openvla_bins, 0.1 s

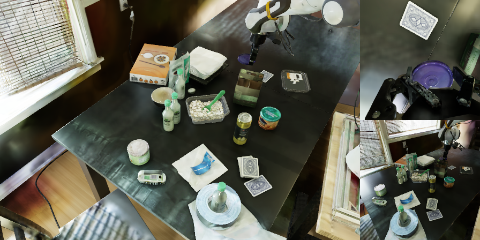R 364 -307 1444, -7 67 74, -25 71 -66, 85. Camera 955, 0 -68 -73

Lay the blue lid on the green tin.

121 122 112 128 126 128 132
